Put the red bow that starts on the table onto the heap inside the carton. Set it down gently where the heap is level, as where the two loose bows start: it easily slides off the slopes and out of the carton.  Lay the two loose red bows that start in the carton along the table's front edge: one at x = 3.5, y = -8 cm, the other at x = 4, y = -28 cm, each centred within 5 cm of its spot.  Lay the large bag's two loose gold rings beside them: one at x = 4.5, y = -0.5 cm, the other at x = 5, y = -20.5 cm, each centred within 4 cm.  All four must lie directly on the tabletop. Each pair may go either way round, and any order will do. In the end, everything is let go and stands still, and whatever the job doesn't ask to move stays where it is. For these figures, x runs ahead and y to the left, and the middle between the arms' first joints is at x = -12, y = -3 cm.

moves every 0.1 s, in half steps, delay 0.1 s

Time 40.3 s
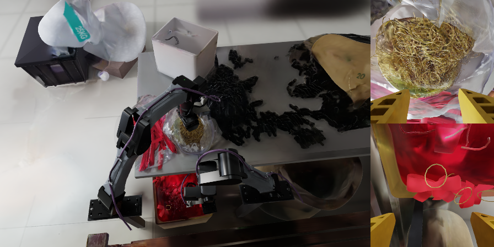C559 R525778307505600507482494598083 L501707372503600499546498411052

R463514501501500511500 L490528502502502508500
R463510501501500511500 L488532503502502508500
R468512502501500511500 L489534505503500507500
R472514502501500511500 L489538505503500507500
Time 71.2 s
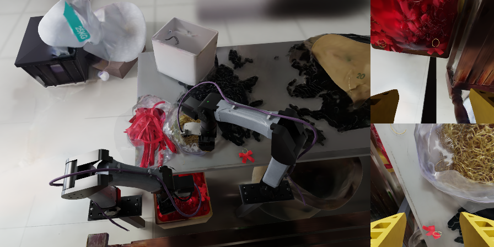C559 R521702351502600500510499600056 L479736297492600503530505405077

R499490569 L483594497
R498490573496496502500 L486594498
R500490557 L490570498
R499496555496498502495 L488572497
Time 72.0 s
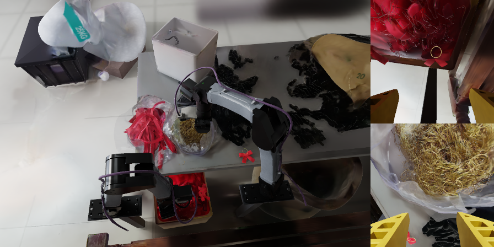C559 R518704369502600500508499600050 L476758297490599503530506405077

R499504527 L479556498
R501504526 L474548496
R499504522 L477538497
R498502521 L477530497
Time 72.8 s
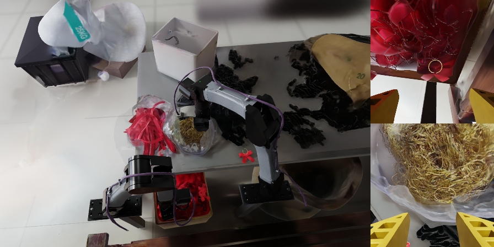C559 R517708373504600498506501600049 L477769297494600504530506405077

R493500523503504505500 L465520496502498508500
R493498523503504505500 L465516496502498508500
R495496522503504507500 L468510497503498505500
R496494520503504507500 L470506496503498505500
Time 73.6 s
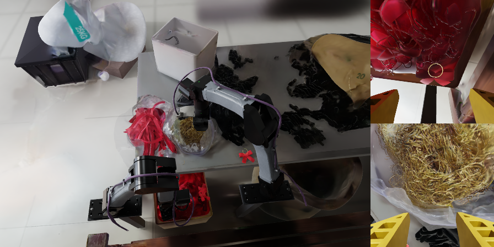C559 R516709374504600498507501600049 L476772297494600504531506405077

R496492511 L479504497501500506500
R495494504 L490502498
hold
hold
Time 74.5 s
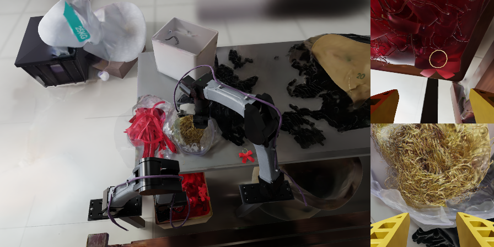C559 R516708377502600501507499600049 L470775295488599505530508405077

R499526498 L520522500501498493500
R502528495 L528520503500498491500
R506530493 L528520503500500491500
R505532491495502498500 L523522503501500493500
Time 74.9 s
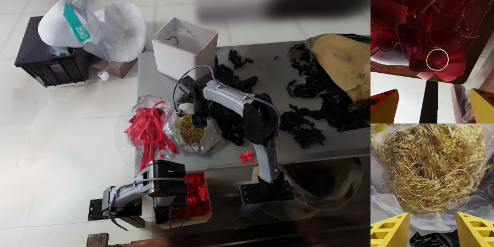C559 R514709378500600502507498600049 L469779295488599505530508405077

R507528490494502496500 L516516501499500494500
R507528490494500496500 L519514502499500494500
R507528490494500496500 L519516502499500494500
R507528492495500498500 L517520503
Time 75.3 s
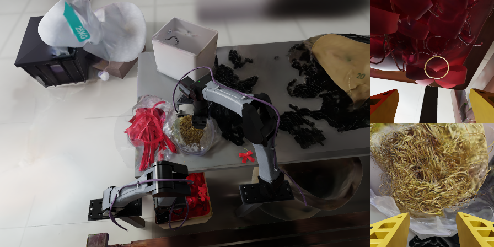C559 R514711378500600502507498600049 L469782295488599505531508405077

R507530492494502496500 L516518501
R508526490494502496500 L516512501
R507524490494500496500 L519506502
R508520488494500496500 L516504501
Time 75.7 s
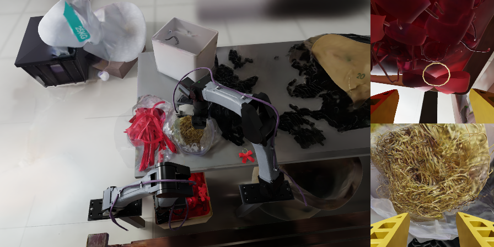C559 R514712378500600502507498600049 L469784295489599505531508405077

R508518488494500496500 L514504502
R508518488494500496500 L514504502
R508518488494500496500 L512502501
R508518490494500496500 L512502501
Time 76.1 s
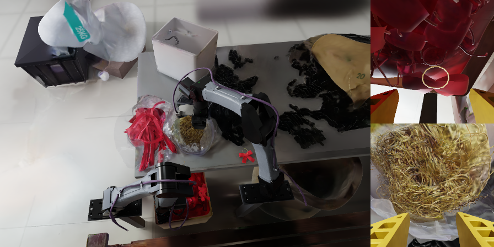C559 R514713378500600501507499600049 L470784295490599505531508405077

R506512493 L506502499
R503504497 L504500498
hold
hold
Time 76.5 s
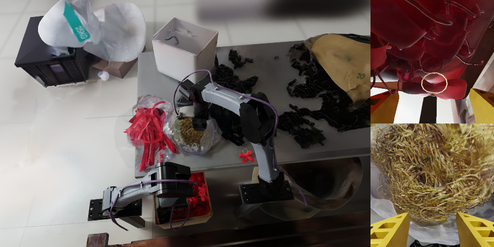C559 R515715377502600499507501600049 L471784295491599505531508405077

hold
R502506499 L499502498
R504512498 L499504498
R504518498 L497506499
R504516500 L499504498
R503518501 L502504499
R504524500 L503506501
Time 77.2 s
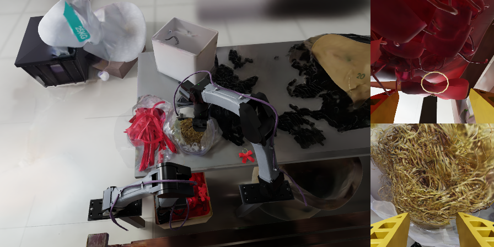C559 R515716377501600498507502600049 L471785295490599505531508405077

R505524497 L503506501
R505524497 L502504499
R506524499
R506524499499502498495 L504500500502500499495
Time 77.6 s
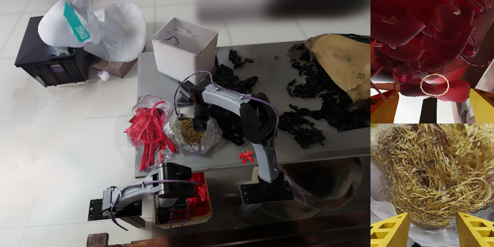C559 R515716377501600499507501600049 L471785295490599505531508405077

R505524497499502498495 L503500501502500499495
R505524497498500496492 L503500501500500500492
R506524495497500495492 L502500499500500500492
R506524495497500495492 L502500499500500500492
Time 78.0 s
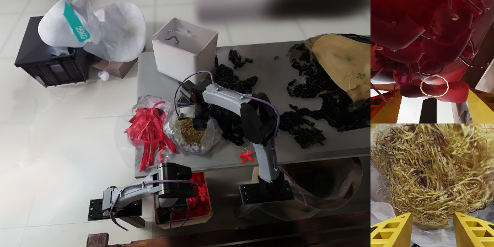C559 R515716377500600500507500600040 L471785295490599505531508405069

R506524495497500495492 L499500498500500500492
R506524495497500495492 L497500499500500500492
R505524496497500495492 L497500499500500500492
R506524495497500495492 L497500499500500500495
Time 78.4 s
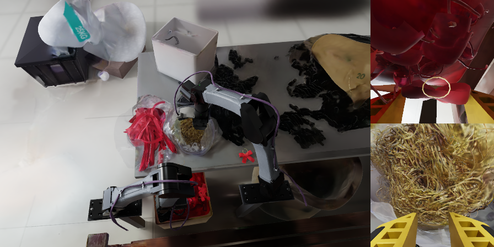C559 R515716377500600500507500600031 L471786295491599505531508405062

R506524495497500495495 L497500499500500500495
R506524495497500495495 L500500500500500500506
R506524495497500495506
R506524495
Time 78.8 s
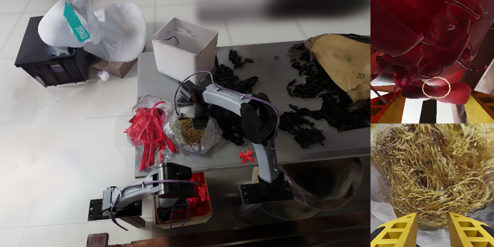C559 R515716377500600500507500600030 L472786295491599505531508405062

R506524495
R506524495
R506524495
R506524495
R506524495
R506524495
R505502496
R503480497
R500454500
R498428501
R501404497502500499500
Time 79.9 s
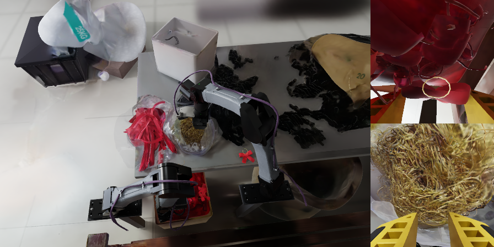C559 R514713378500600500507500600030 L472786295491599505531508405062

R510396489500500500500
R518410481
R536424459499508498500
R554436440500514500500
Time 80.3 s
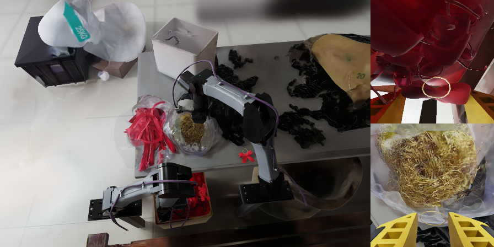C559 R514703378500600500507500600030 L472786295491599505531508405062

R552446441501514502500
R553452438503518503500
R551464439506520504500
R544476447503518503500
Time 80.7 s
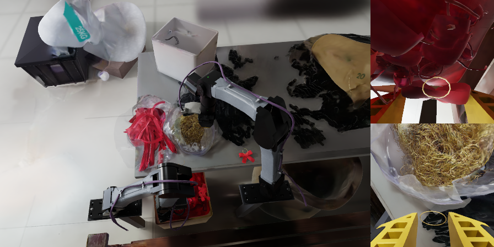C559 R523700369502600498512502599030 L472786295491599505531508405062

R539474451507520506500
R537474452510522508500
R535478455510518507500
R536480453510520508500 L500478500
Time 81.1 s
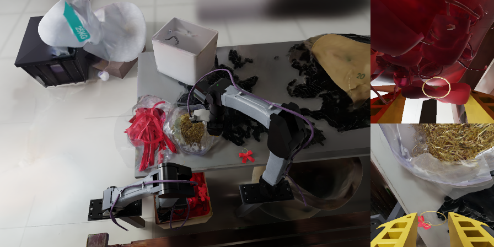C559 R531700360504600496520503598030 L472786295491599505531508405062

R537484452512522508500 L500456500
R534490458510520507500 L504454500
R531502462510522507500 L506436499
R526520466510524508500 L500428500
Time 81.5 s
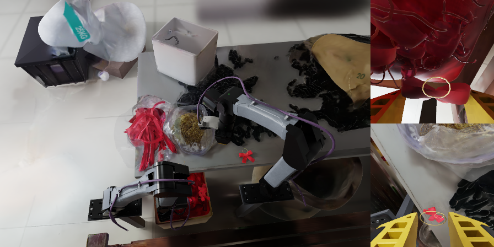C559 R539701351502600497529502596030 L473781295492600505531507405062

R526528466510522507500 L496430500
R515538480512522508500 L497422499
R499546494513522509500 L493416499
R497560497512524508500 L488404499499500507500
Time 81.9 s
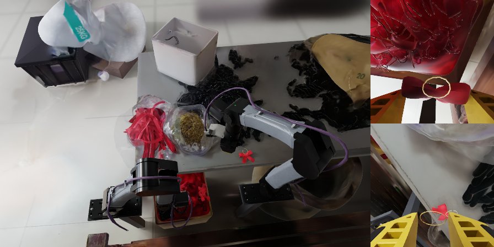C559 R545709345504600496537503593030 L475771296494600505531507405062

R491538504513518509500 L486428498499500507500
R485526511514514511500 L483428497500500509500
R483522515516512510500 L482424499498500510500
R487530510512514508500 L494406501499500507500
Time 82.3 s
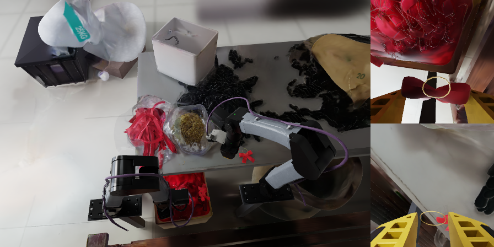C559 R547718344503600497545502589030 L473759295491599505531508405062

R488520508510512507500 L505422502
R487516510510508507500 L507422506499508503500
R487520510509506505500 L501420506499516507500
R490526507508504503500 L506408508500522504500
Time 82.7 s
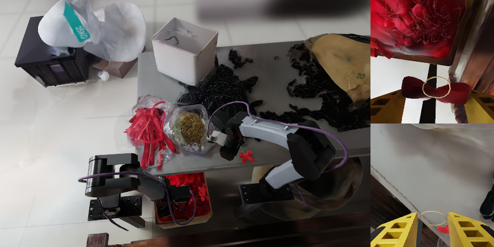C559 R547723344501600498548501588030 L475748296491599505529507404062

R492528506506504504500 L518398510500530500500
R488528508508502503500 L515398513501534502500
R487524510508502503500 L509404514500536504500
R487514510508502503500 L511404519501540506500
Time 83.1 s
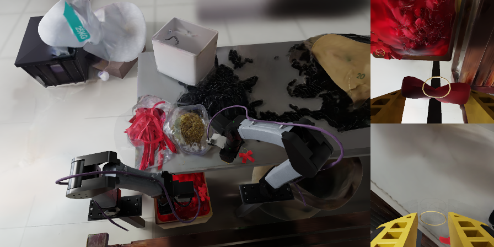C559 R547728343502600498549501587030 L480736296494600505518506402062

R487504510508502503500 L514402525503542505500
R488496508508502503500 L514410526502540504500
R492496506505502502514 L520414535503542501500
R493496503505502502512 L526418543503546503500
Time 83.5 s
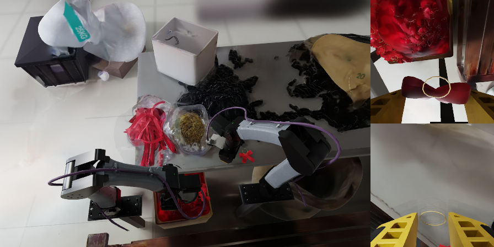C559 R546729344501600499549501587032 L484724298493600506499506400062

R493496503505502502507 L525430539504540500500
R495496503 L532444547505542502500
R497496503 L533458553503546505500
R499496503 L530468550503538505500
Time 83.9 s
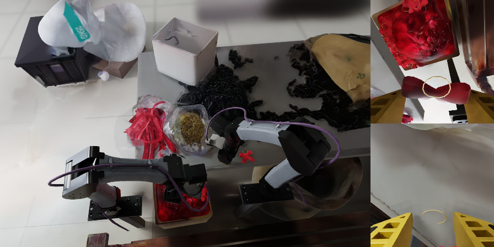C559 R546729344500600499549500587042 L491715303496600507481506402062

R499476503 L542472558503540503500
R499454503 L545478561503542503500
R499442503 L549482563503540503500
R508422507503502501500 L551486567504540500500
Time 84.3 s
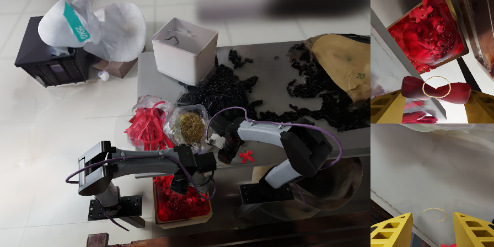C559 R545727344499600501550500587042 L499713311496600507464506407062

R518410510502504499500 L550486565504542500500
R528402509500506500500 L556488569504542500500
R548406518501512502500 L553490568503542501500
R565416521499516503500 L548494566503542501500
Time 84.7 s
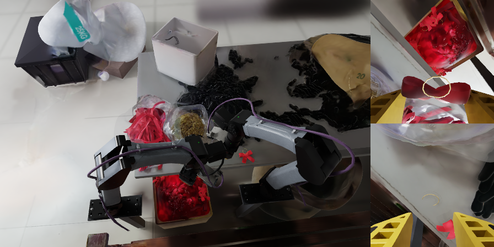C559 R545715346496600504552499585042 L508713320498600508448506415062

R574424521500518504500 L543494564503542501500
R554444513499510503500 L528492547503532501500
R548444513501508506500 L524504546503532501500
R549440515500508509500 L523516549501534502500
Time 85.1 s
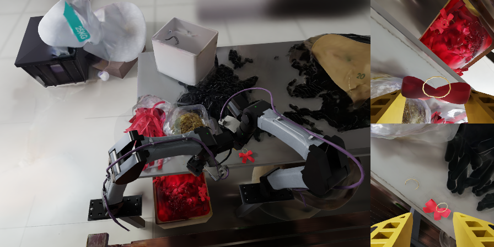C559 R555706351495600508563497578042 L515714328500600509435507424062

R552434522503512512500 L528524555502534499500
R548434522503508512500 L522532554502532499500
R539442513503504512500 L518532544505530496500
R528454507500502509500 L519520536506526493500
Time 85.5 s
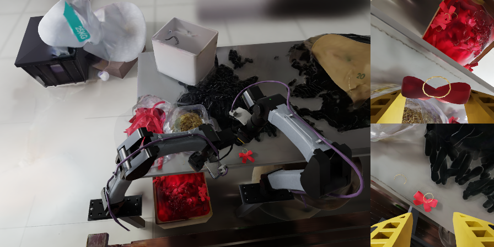C559 R563699356492599511570498571042 L517720333497600508425503434062

R513466499499498507500 L519520531505518491500
R502474495499494507500 L512526525504510494500
R500480496501494506500 L504532522503506497500
R501480497501496506500 L499526518
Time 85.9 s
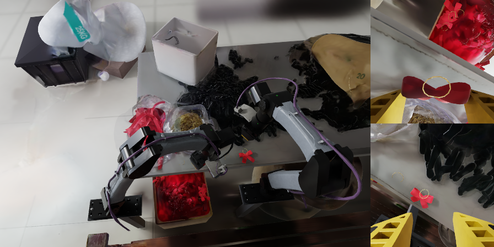C559 R566697356491599510571499570042 L519723336500600509420506441062

R499480498502496504500 L498522514
R499480498502496504500 L500520515
R500482500 L498524514
R500488500 L497526512
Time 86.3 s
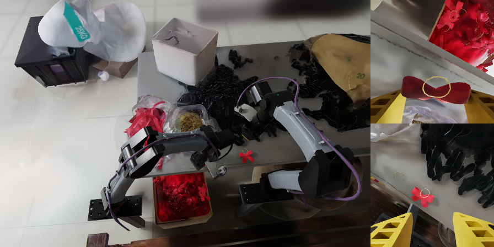C559 R566695356489599511570500571042 L520726336501600510419506442062

R502494499 L497526512
R499498498 L497520512
L498514514
L497508512
